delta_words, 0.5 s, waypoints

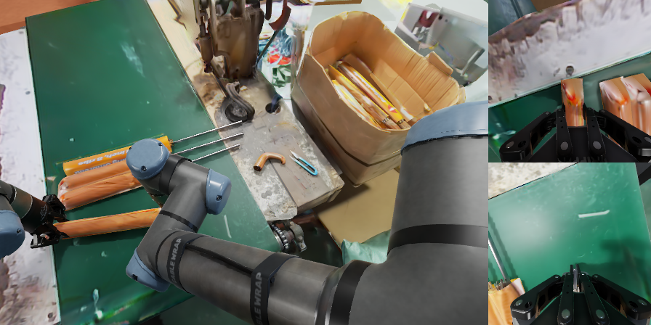R -171 721 252, 1 100 1, 12 0 -99, 9. L -488 723 206, 8 100 0, -13 1 99, 35. Camera 1080, 0 86 50, 100 0 0

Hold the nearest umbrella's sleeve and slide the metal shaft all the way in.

R left 4 up 4 near 2 tipleft 1 open 40 L right 1 down 1 away 1 tipaway 1 close 35
